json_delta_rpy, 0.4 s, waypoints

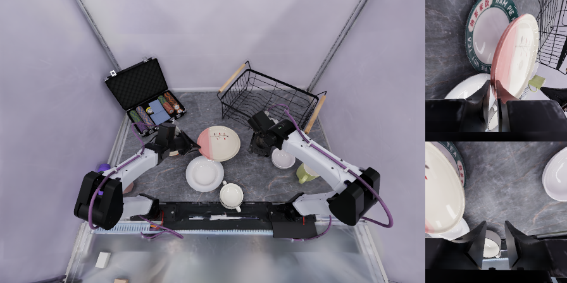R 232 -148 151, 37 1 -93, -30 -95 -13, 32. L 282 113 106, 51 -55 -66, 25 -64 73, 8. Camera -110 15 851, 49 3 -87, 1 -100 -3

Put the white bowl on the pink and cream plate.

{"right": {"position": {"x": -0.6, "y": -62.4, "z": -32.5}, "rotation": {"roll": -12.5, "pitch": -0.2, "yaw": 20.4}, "grip": 0.40}, "left": {"position": {"x": 14.3, "y": 4.0, "z": 8.7}, "rotation": {"roll": 1.1, "pitch": -6.6, "yaw": 1.5}, "grip": 0.00}}
